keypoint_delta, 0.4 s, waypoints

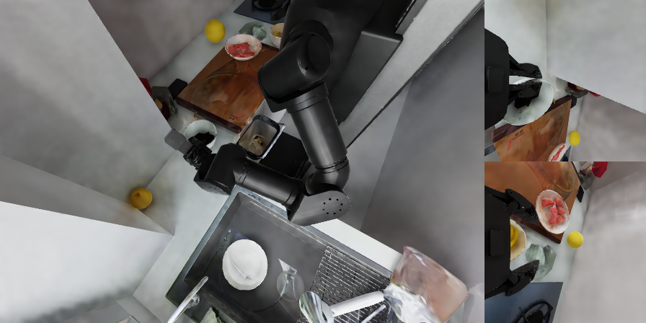R 119 596 1125, -80 58 13, 14 -3 99, 92. L -245 657 395, -48 56 67, 66 -27 70, 7. Camera 948, -4 91 42, 100 4 0

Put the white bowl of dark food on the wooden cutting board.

L485474644553499518555495538
